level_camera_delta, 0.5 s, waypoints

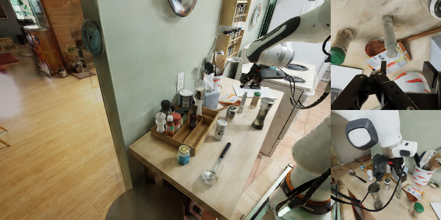R 490 435 883, -10 95 30, -99 -5 -15, 58. Camera 629, 0 57 82, 100 0 0

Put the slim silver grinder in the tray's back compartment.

R514513506495488493499
